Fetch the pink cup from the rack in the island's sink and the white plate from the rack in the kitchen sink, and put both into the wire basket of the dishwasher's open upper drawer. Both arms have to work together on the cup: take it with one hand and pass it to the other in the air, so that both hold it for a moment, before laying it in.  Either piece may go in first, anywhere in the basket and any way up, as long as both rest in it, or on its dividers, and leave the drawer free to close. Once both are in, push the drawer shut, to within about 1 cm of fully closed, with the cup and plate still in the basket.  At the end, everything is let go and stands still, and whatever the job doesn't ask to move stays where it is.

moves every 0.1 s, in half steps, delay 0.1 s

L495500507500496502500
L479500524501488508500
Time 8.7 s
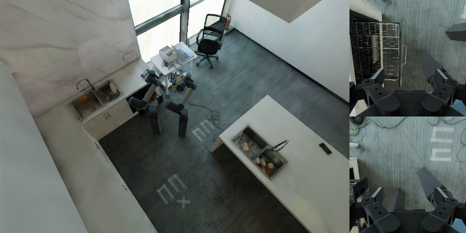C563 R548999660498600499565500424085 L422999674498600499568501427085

L454502553500474518500
L424504581501460528500
L393506602500446538500
L362508616503438546500
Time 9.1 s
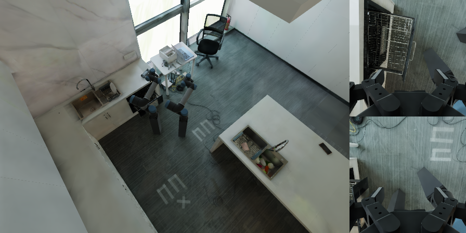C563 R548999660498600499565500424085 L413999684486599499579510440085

L333512627502430552500
L305518628504428558500
L276524625505426562500
L253534614505430566500
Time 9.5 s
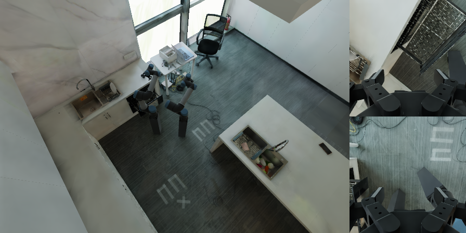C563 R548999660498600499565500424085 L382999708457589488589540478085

L233542600505432568500
L223554579503438568500
L217564557503444568500
L218574535503454566500
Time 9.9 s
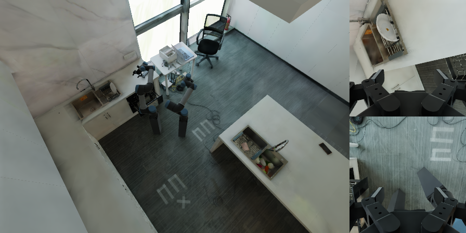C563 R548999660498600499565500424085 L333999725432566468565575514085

L228582514503462562500
L246586496502470554500
L273588481499476548500
L303582469498482540500
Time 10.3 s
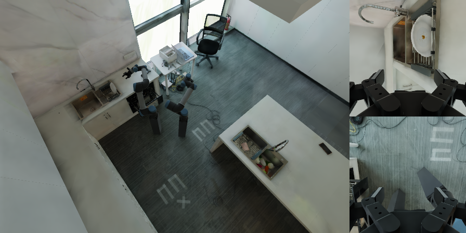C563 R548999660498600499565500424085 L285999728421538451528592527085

L339574467500486532500
L382560469500492522500
L427540480500496514500
L469520489499498506500
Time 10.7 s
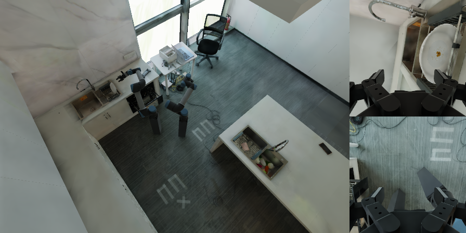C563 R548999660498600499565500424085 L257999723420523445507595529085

L492510497
L500506496
L500506496
L500506496
